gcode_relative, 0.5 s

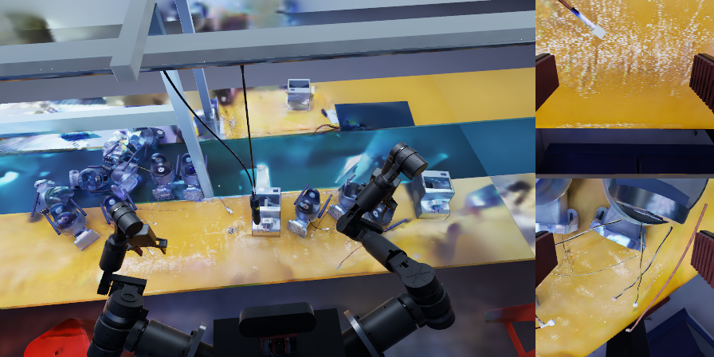R 440 -437 207, -2 -1 -100, -68 -73 3, 86. L 368 471 108, -1 1 -100, 0 -100 -1, 86. Camera -151 13 1350, 56 -3 -83, -8 -100 -2

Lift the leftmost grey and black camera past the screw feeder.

T1 G91 G1 X22.4 Y60.1 Z13.0 A-0.7 B-3.1 C22.7 S49.6
